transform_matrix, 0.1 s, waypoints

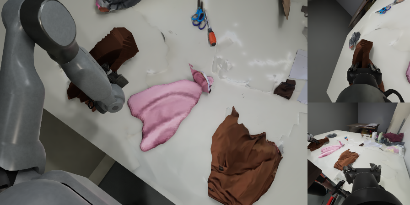R 297 -578 266, 70 39 -60, 48 -87 0, 89. L 490 408 97, 59 59 -55, 6 -71 -70, 39. Camera 148 -59 985, 32 21 -92, 56 -83 0
right matrix: 0.520 0.484 0.703 0.297 0.289 -0.875 0.388 -0.578 0.803 0.002 -0.595 0.266; gripper: 0.089
left matrix: 0.804 0.063 0.592 0.490 -0.379 -0.713 0.590 0.408 0.459 -0.698 -0.550 0.097; gripper: 0.039

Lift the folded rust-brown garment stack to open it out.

left matrix: 0.793 0.153 0.590 0.487 -0.142 -0.895 0.424 0.432 0.593 -0.420 -0.688 0.157; gripper: 0.000
